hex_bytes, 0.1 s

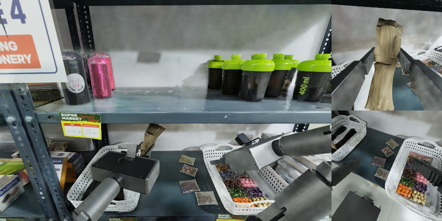R 190 299 386, -32 66 67, 90 0 43, 92. L -68 285 434, 29 8 95, 96 0 -29, 35. Base. Camera 516, 0 33 94, 100 1 0

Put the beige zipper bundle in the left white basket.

800800800800800800000800800800800800800FFF802816800
